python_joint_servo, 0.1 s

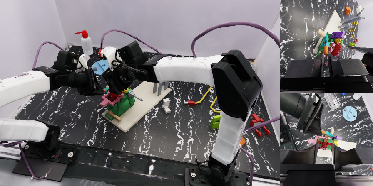R joints 60 96 72 -10 -3 -11, 240 110 172, 36 74 -57, 93 -35 13, 49. L joints -14 53 31 -18 15 -37, 245 175 124, 66 -43 -62, 3 -81 59, 13. Camera -351 -97 716, 71 13 -69, 18 -98 0
right.servo_j([1.048, 1.681, 1.252, -0.182, -0.059, -0.188])
right.gripper.move(0.049)
left.servo_j([-0.246, 0.932, 0.537, -0.318, 0.258, -0.648])
left.gripper.move(0.013)

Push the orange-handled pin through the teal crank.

left.servo_j([-0.247, 0.937, 0.521, -0.285, 0.255, -0.648])
left.gripper.move(0.000)
